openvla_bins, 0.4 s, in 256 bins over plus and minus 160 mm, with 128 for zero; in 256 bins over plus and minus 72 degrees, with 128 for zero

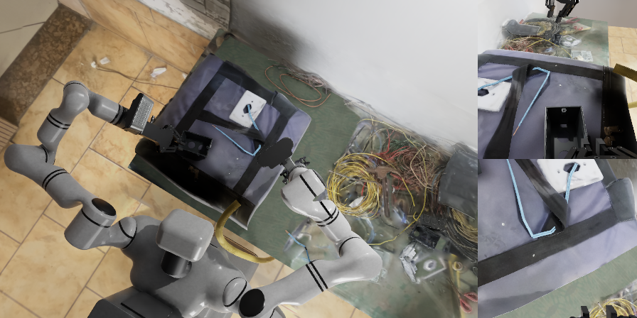R 164 22 1084, 7 -11 99, 80 -59 -13, 24. L -182 -41 1115, 70 36 62, -31 93 -20, 13. Camera 1520, -1 -22 -98

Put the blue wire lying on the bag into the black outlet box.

97 113 137 118 137 45 100 122 126 127 122 148 124 56
